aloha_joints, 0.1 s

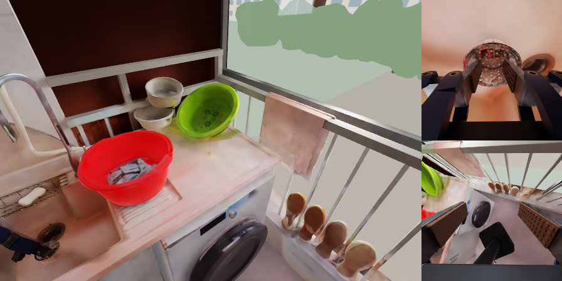R joints 98 -38 -144 -54 -144 -81, 246 -505 617, 55 1 -84, -51 -79 -35, 75. L joints 60 15 -80 35 -17 56, 396 631 74, 24 -11 -97, 38 92 -1, 35. Torso joints 149. Base. Camera 15 -1 868, 81 1 -58, 0 -100 -1
[1.041, 0.254, -1.400, 0.605, -0.300, 0.975, 0.46, 1.715, -0.672, -2.519, -0.937, -2.506, -1.422, 1.00, 0.149, 0.000, 0.000, 0.000]

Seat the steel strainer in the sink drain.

[1.026, 0.264, -1.382, 0.679, -0.299, 0.848, 0.61, 1.715, -0.672, -2.519, -0.937, -2.506, -1.422, 1.00, 0.149, 0.000, 0.000, 0.000]
